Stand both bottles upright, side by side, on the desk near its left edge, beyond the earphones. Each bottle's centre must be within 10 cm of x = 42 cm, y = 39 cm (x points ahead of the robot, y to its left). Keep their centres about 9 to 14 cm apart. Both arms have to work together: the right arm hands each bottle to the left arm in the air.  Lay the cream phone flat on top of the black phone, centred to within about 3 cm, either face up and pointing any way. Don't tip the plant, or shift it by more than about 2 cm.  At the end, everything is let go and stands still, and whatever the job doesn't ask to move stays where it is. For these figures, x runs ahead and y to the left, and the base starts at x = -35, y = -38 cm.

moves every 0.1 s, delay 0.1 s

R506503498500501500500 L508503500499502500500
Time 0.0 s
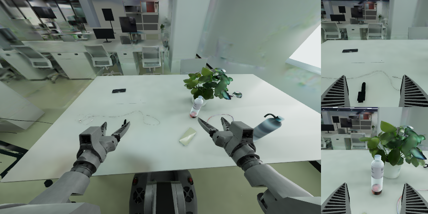C546 R573602326500534594600497501119e555555163 L443605321499536593600500501119e448551159

R511505496500503500500 L516506499498504500500
R518508493501505500500 L525510499497506500500
R523509491501506500500 L531512499497508500500
R526510489501506500500 L533512499497508501500e482508506
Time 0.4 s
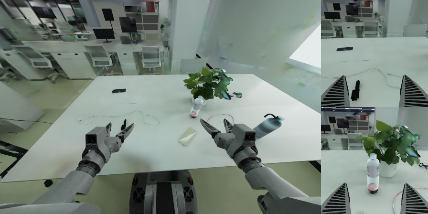C546 R578604324504533594600497497119e554554163 L451607321505538592600500495119e445553159

R525510490501506500500e504495497 L533513498496508501500
R525511490500506501500e507496497 L533514498496508501500
R523511490500505500500 L533512499497508501500
R524510490501506500500 L532512499497508501494
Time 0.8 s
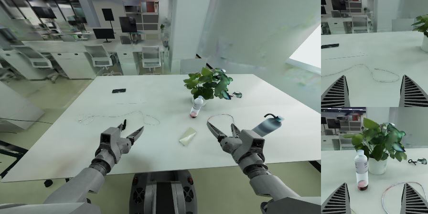C546 R588608320511532594599498489119e554553162 L464612321515543589599500483119e439557162

R525510490501506500500 L531514499496508501494
R526510490501506500500e505500499 L532513499496509502496
R525509491501506500500e508501499 L533512499497509502500
R524509491501506500500 L533511500497508501500
